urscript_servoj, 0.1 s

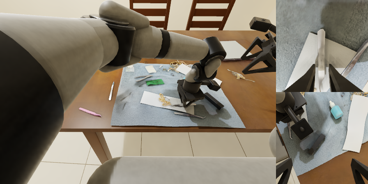R joints 15 86 56 -129 38 50 -86, 456 -306 203, 22 48 -85, 90 -43 -1, 89. L joints -77 -9 -81 -72 60 72 -19, 424 -135 28, 0 -1 -100, -98 -18 0, 20. Torso joints 480. Base. Camera 62 58 469, 69 0 -72, 1 -100 0
servoj([0.2644, 1.5043, 0.9782, -2.2555, 0.6650, 0.8664, -1.4933]) # right
rq_move(3) # right
servoj([-1.3466, -0.1568, -1.4202, -1.2608, 1.0520, 1.2640, -0.3240]) # left
rq_move(198) # left
set_torso([0.480])
set_base([0.000, 0.000, 0.0000])

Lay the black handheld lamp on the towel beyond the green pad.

servoj([0.2644, 1.5128, 0.9782, -2.2672, 0.6653, 0.9135, -1.4661]) # right
rq_move(21) # right
servoj([-1.3576, -0.1560, -1.4231, -1.2627, 1.0604, 1.2625, -0.3249]) # left
rq_move(196) # left
set_base([0.000, 0.000, -0.0004])
